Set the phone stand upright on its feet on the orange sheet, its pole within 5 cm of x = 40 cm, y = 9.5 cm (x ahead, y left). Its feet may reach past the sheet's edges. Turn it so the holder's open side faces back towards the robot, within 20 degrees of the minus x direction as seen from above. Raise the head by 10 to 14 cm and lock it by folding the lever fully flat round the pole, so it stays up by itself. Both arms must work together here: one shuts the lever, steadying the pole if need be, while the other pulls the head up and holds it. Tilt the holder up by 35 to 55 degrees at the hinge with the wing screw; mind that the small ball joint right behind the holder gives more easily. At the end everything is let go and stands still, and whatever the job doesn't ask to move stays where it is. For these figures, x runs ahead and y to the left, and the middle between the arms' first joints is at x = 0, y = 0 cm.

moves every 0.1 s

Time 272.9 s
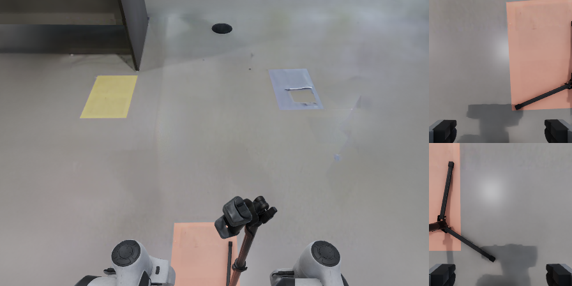C551 R572748304501600497600499502078e572659191 L447747305498600499600502497079e447659191

R497497500503497503500 L501488501500500496473
R493494500506495506500 L502476502500499492474
R489491500509492509500 L503462502499499488491
R486490499512490512500 L505453501499500485509
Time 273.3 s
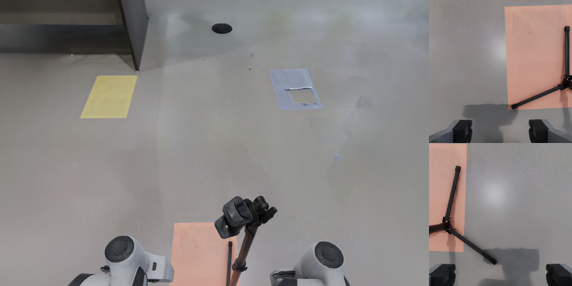C551 R570746306497600501600503507078e573660190 L447740307504600499600496498051e446660191

R485491496512489512500 L506453500499500484500
R484493494513489513500 L507453500499501484500
R483493493513488513500 L507453500498501483500
R483494493513489513500 L507456500498501484500
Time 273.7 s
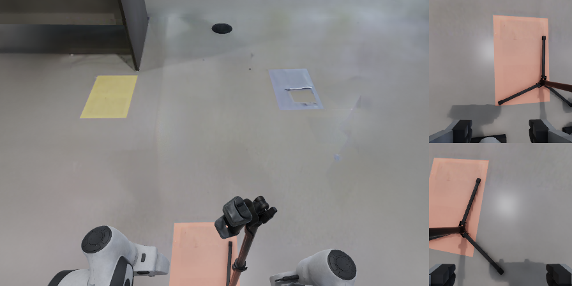C551 R567742306485598511598513518078e578663184 L448726308518598498598482500051e444661189

R483494494513489513500 L507455501498501483500
R483494494513489513500 L508453501499501483500
R483494494513489513500 L507456502499501484500
R483494494513489513500 L507454502498501484500
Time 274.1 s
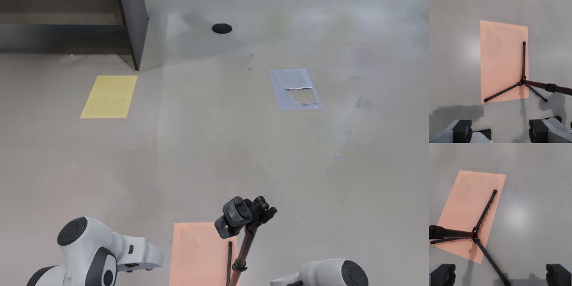C551 R563739306473594520593521530078e583667178 L449713308533594499594467501051e442661189

R482493494513488513500 L507453503498501483500
R483494494513489513500 L506456504498501484500
R482493495513489513500 L505456505498501484500
R482493495513489514500 L506455506497501484500
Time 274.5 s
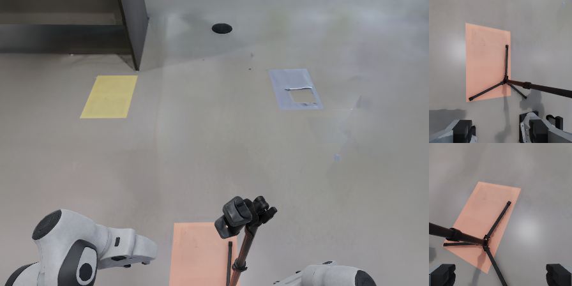C551 R560736306460588527587527542078e590671175 L451699308547588499588453501051e440660190

R482493495513489513500 L506457506497501485500
R482493495513489513500 L506456507497501484500
R482492494513488513500e528521490 L507454507497500484500
R482492494512489513500e526520491 L507456507496500485500
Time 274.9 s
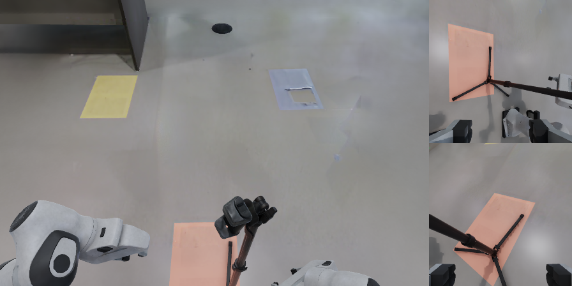C551 R556732306448579532578530554078e597675173 L452686309559580499580441501051e438659193

R482492495513489513500 L507454507496500485500
R482492496513489513500 L508453507496500484500
R483493495513490513500 L507456507496500485500
R482492495513489513500 L507455507496500485500
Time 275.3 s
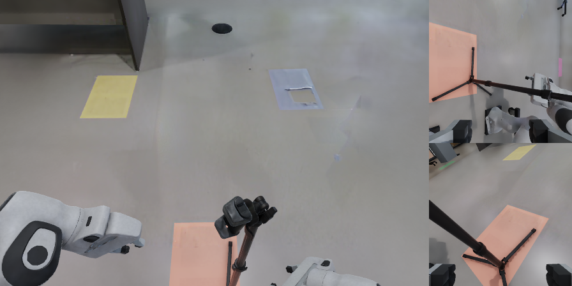C551 R552729306436569534569532565078e604680172 L454672310571571498571429502051e436658196

R481491495513489514500 L508453507496500485500
R482491495512489513500 L508455506496500486500
R482491495513489513500 L509454506496500485500
R482491495513489514500 L510453506496500485500
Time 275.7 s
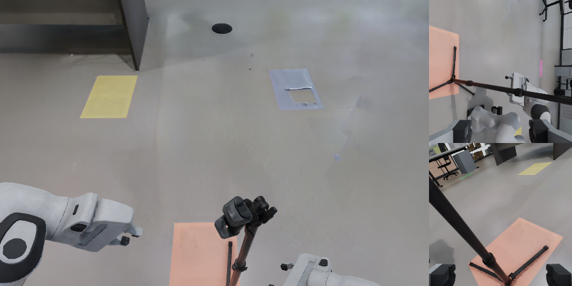C551 R548726305425557534558531576078e613684174 L456659311580559499560420504051e435657200

R482491495512490513500e530520507 L509456506496500486500
R482490495513490514500e530520510 L510455506497500486500
R482490495513489513500 L511453506497500485500
R484491496512490512500 L511456506497501486500
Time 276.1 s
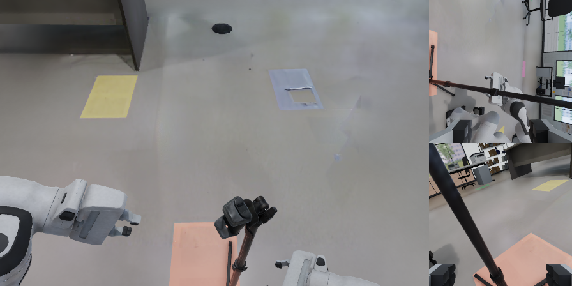C551 R545723305416544531546527585078e621689177 L459645312588547499547412505051e434657202

R483490496512490513500 L512455505496501486500
R482489496513490514500 L513454506496501486500
R483489496512490514500 L513457505496501486500
R483488496512490514500 L514457506497501486500
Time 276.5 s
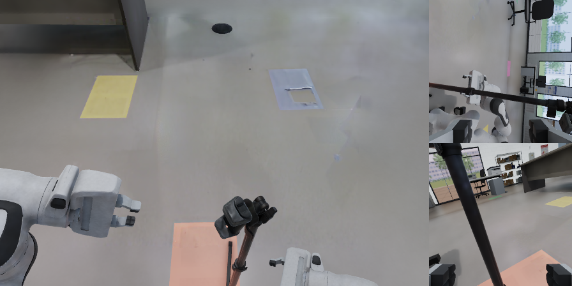C551 R541720304409532526534522591078e629694182 L463632313594534499534406506051e433656205

R484486496513489514500e530523524 L515456506497500486500
R485486497512490513500e526520524 L515458507497500487500
R486485499512490513500 L516456508497499486500
R486485499512490513500 L517457508497499486500
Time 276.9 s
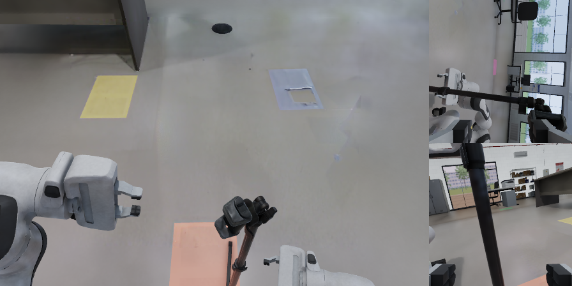C551 R537717303404519520523514596078e637699188 L468620313598521499521403507051e433656207

R487485499511490513500 L516459508498499487500
R490488499508492511500 L513470507498500491500
R491489499507493510500 L512474506498500492500
R493490499507494508500e511509517 L511477506498499493500
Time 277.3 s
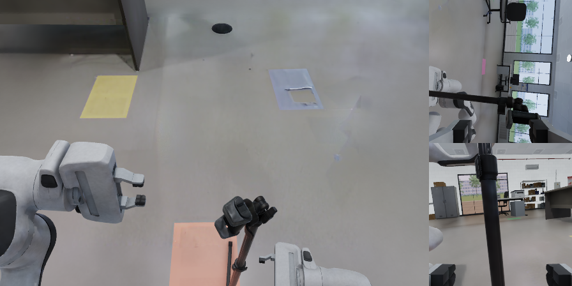C551 R534714303401509514514507599078e642704194 L471611314599512499512401508051e432656208

R493491499506495508500e508506515 L511478506498499493500
R494492499505495507500 L510480505498499494500
R494493499504495506500 L509483505498500495500
R495493499504495506500 L508485505498500495500
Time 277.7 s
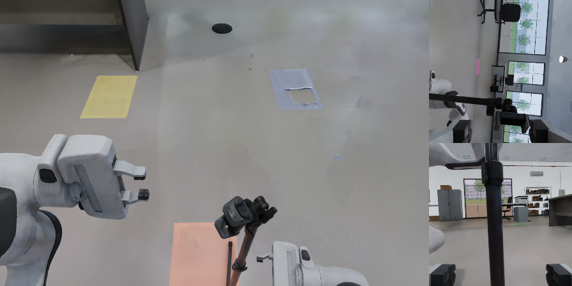C551 R533713303401504511511503599078e643705197 L473606315600507499507401508051e433655209

R495493499504495506500 L508486505498500495500
R496493499504495506500 L508486505498500495500
R496493499503496506500e504502510 L508486505498500496500
R496494499503496505500e503500508 L507488505498500496500
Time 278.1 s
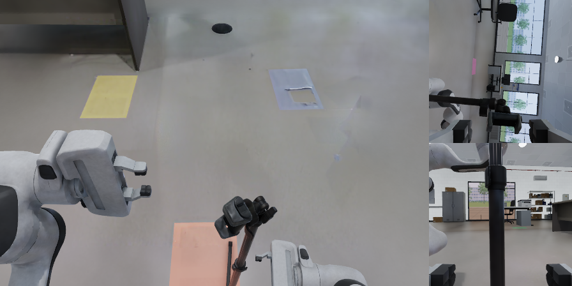C551 R532712303400501508508501600078e645706199 L474603315600503499503400508051e433655210

R497496499502497504500 L506491505498500497500
R498497499501497503500 L505494504498500498500
R498498500501498502500 L504495504
R498498500501498502500 L504495504
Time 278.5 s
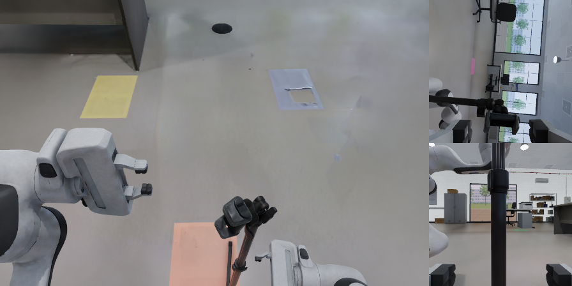C551 R532711303400499507507500600078e645706200 L474602315600502499503400509051e433655210

R498499500 L504495504
L504497503
L503498502
hold
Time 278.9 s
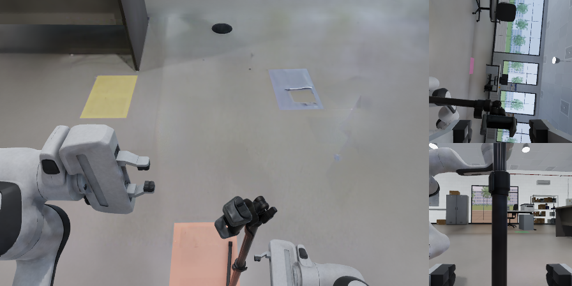C551 R531711303400498506506499600078e645706201 L475601316600501499502401510051e433655211

hold
hold
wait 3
R489503500
R479504500
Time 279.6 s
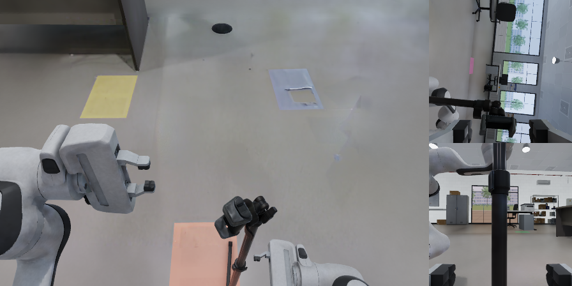C551 R530711303400497505506499600078e645705202 L475601316600501499501401510051e433655211

R475505500
R473506501
R475504501
R480503501e502495523
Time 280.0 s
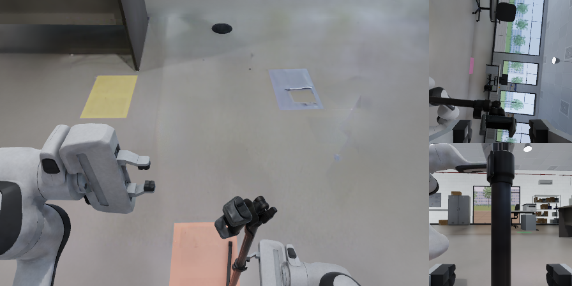C551 R523712303400497504504500600078e647705210 L475601316600501499501401510051e433655211

R484502501e500494517
R488501502
R489500503500503498500
R489500503500502498500
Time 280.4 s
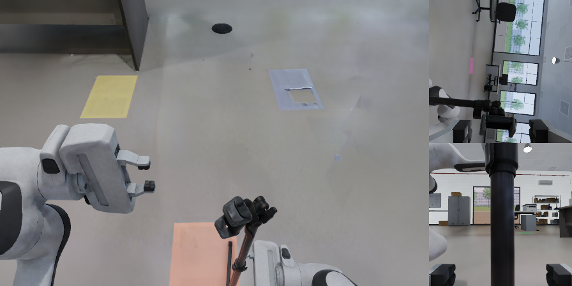C551 R519713303400497504504500600078e647703215 L475601316600501499501401510051e433655211

R489500502
R491499502
R494499502500502498500
R496499502500503498500e498496503
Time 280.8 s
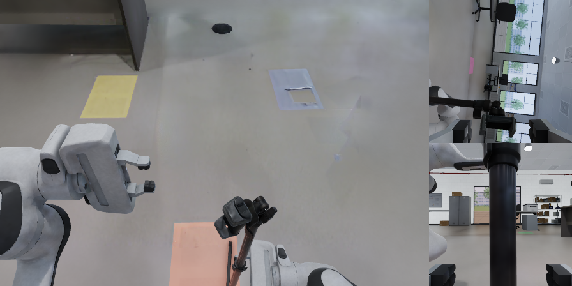C551 R517713303400497503503500600078e647703218 L475601316600501499501401510051e433655211

R498499502500503498500
R499500502501503498500
R499500502501503498500
R500500502500503498500
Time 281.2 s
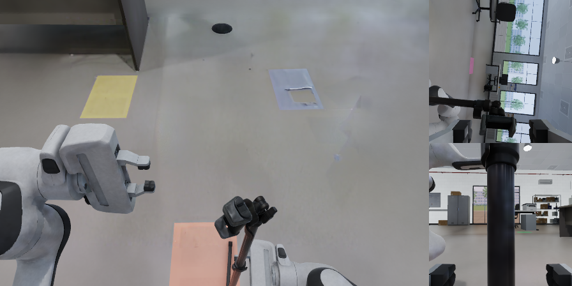C551 R517713303400497505505500600078e647702218 L475601316600501499501401510051e433655211

hold
hold
hold
R499501498
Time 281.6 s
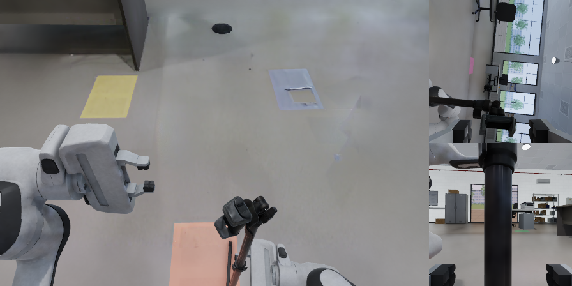C551 R517712304400499506506499600078e647702218 L475601316600501499501401510051e433655211

R499501498
R499501498
R499501498
hold
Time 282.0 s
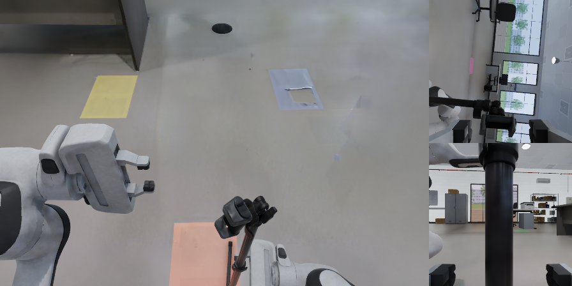C551 R516713304400499506506500600078e647702218 L475601316600501499501401510051e433655211

hold
hold
hold
hold
R501499499501500501460
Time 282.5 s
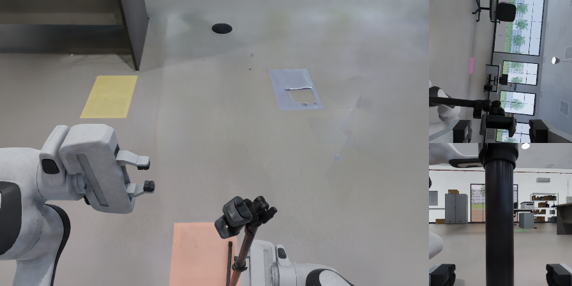C551 R516713303400499506506500600070e647702218 L475601316600501499501401510051e433655211

R501499499501500501460
R501499499501500501460
R501499499501500501460
R501499500501500501478
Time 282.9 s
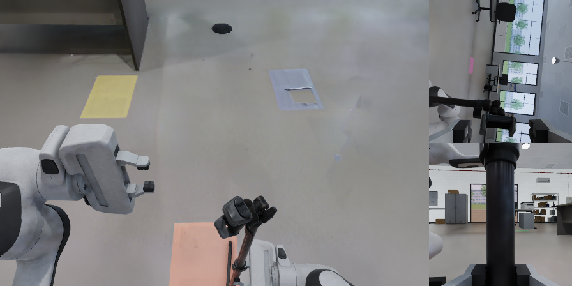C551 R516713303400499506506500600022e647702218 L475601316600501499501401510051e433655211

R501499500501499501478
R501499500501499501478
R501490500
R500482500
R500473500
R500466500
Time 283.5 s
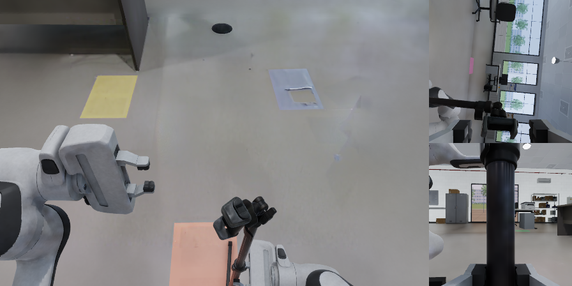C551 R516711302400499506506499600022e647702218 L475601316600501499501401510051e433655211

R499464503500497501490
R498465507499496501490e492483501
R494472510499491501490e490479512
R489479511499487501490
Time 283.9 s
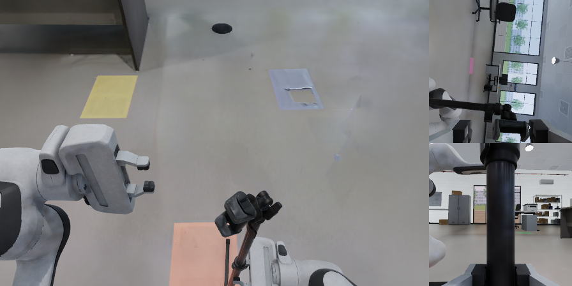C551 R515705302400498502502499600022e646700219 L475601316600501499501401510051e433655211

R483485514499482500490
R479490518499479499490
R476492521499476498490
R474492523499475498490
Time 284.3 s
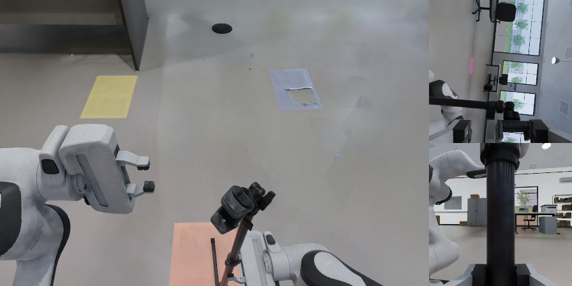C551 R510703304402496483483499599022e643696231 L475601316600501499501401510051e433655211

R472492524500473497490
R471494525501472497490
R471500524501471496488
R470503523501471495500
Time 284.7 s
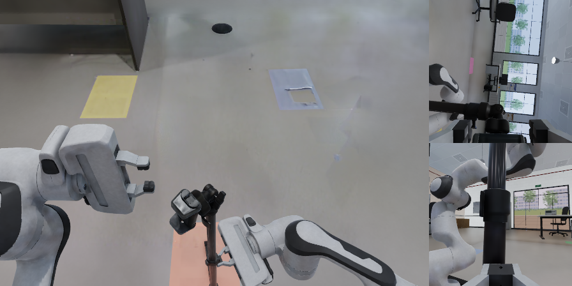C551 R502701309410493458458499591000e636693251 L475601316600501499501401510051e433655211

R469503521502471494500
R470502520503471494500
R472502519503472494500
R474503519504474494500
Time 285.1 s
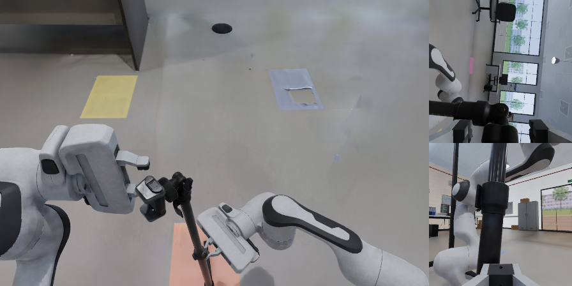C551 R493701313425492435435499576000e624693270 L475601316600501499501401510051e433655211

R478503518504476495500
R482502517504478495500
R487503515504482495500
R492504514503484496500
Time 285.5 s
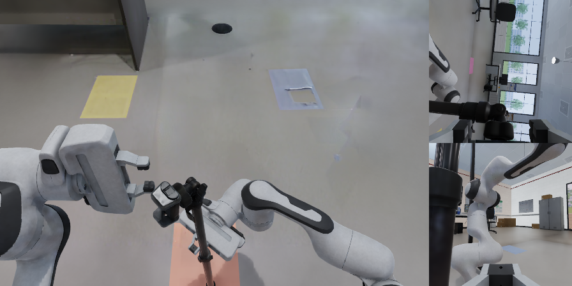C551 R485703316439494421421499561000e612696283 L475601316600501499501401510051e433655211

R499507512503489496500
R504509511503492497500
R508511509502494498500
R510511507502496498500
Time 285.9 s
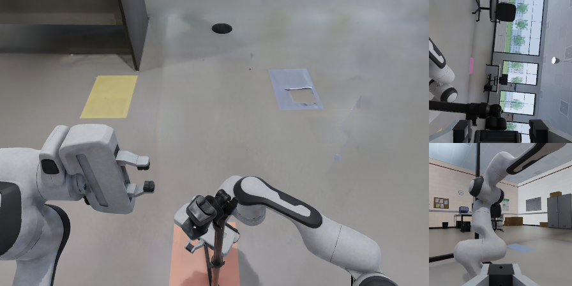C551 R483707318444495417417500556000e607698288 L475601316600501499501401510051e433655211

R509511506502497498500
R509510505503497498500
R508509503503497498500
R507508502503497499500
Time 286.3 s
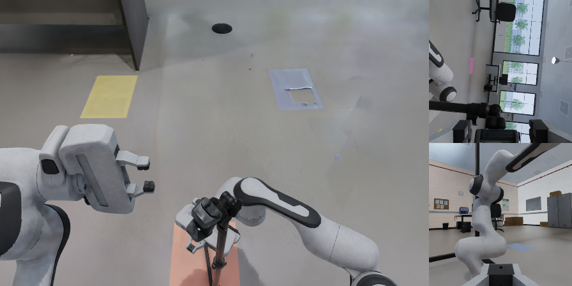C551 R484710319444495417417501556000e607700289 L475601316600501499501401510051e433655211

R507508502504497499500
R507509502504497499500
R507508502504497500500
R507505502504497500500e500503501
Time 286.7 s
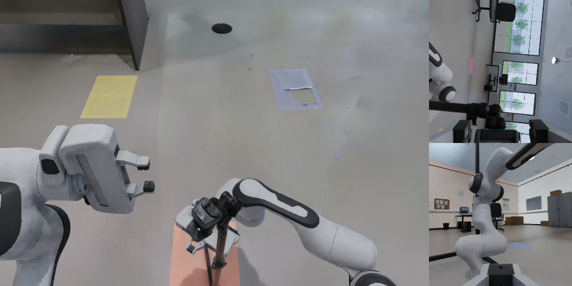C551 R484713319444495417417502556000e607701289 L475601316600501499501401510051e433655211

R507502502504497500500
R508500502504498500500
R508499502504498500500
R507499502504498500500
